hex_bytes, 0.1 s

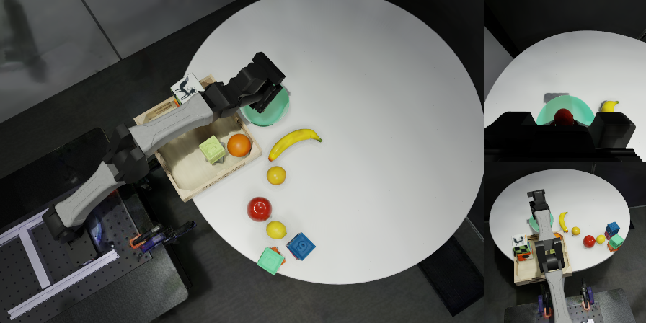R 59 1004 448, 57 65 50, 65 2 -76, 39. Camera 1123, -1 97 24, 100 1 0

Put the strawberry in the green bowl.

7FB80680D7F880E8038B4
